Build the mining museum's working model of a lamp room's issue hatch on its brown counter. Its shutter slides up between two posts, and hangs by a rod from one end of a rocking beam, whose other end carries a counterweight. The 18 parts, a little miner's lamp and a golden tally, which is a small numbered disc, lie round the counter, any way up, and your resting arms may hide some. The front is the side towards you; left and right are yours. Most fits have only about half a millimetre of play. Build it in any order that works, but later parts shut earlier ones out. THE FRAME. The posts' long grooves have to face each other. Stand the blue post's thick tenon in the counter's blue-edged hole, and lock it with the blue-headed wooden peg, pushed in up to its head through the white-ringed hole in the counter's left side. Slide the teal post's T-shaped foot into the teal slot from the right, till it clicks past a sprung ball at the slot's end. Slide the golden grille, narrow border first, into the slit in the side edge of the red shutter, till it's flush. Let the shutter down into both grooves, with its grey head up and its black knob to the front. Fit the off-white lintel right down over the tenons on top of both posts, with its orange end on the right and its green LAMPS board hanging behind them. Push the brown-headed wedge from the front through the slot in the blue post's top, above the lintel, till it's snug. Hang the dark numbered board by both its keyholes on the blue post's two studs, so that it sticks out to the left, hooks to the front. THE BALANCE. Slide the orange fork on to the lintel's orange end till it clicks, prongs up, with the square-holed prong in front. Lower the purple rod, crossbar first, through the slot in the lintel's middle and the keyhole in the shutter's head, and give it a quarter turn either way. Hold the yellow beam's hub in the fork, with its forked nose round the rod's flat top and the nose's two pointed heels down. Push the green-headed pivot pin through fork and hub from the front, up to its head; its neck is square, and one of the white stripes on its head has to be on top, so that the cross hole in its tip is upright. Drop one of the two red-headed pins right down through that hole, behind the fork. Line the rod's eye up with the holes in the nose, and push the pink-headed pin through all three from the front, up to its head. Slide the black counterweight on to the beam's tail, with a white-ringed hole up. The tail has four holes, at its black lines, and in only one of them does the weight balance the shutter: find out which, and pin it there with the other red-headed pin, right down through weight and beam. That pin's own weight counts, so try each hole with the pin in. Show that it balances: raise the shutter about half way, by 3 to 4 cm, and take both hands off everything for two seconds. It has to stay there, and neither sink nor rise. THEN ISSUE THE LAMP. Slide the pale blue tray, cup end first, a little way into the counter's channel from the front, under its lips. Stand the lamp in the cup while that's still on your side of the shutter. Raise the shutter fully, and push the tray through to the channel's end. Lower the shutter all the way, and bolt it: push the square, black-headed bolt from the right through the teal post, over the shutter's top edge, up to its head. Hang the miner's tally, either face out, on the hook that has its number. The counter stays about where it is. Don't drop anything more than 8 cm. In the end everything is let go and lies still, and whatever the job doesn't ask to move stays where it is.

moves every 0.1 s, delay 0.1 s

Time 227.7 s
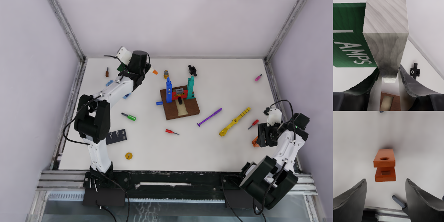C561 R606724339490586550599502516055 L467696429488545588564436541020

L521425506523497483490
L519427506522498485490
L526420504525498481490
L520424504523498483490
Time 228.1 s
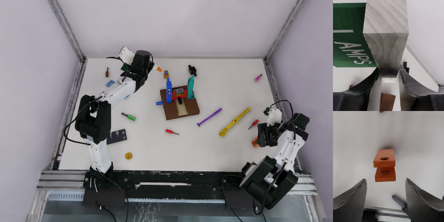C561 R606724339490586550599502516055 L471693430490542590560430539020

L518426504522498484490
L526420501524499480490
L520423501523498482490
L518426501522498483490
